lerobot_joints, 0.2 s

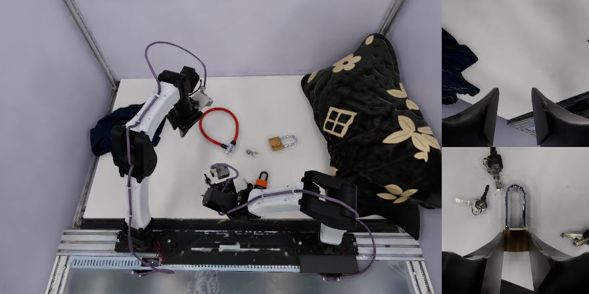R joints 76 102 51 -9 34 46, 160 40 31, 64 28 -72, 36 -93 -4, 30. L joints -20 120 116 -81 -3 26, 376 198 155, 9 2 -100, -71 -70 -8, 40. Camera -163 2 965, 50 5 -87, 2 -100 -4
{"right_j1.pos": 75.9, "right_j2.pos": 101.7, "right_j3.pos": 51.4, "right_j4.pos": -8.8, "right_j5.pos": 34.0, "right_j6.pos": 46.1, "right_grip.pos": 34, "left_j1.pos": -19.8, "left_j2.pos": 120.2, "left_j3.pos": 115.6, "left_j4.pos": -81.1, "left_j5.pos": -3.3, "left_j6.pos": 26.2, "left_grip.pos": 46}

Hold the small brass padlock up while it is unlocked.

{"right_j1.pos": 76.1, "right_j2.pos": 102.7, "right_j3.pos": 50.0, "right_j4.pos": -8.1, "right_j5.pos": 37.3, "right_j6.pos": 45.6, "right_grip.pos": 50, "left_j1.pos": -20.1, "left_j2.pos": 120.1, "left_j3.pos": 115.5, "left_j4.pos": -79.7, "left_j5.pos": 0.5, "left_j6.pos": 26.3, "left_grip.pos": 47}
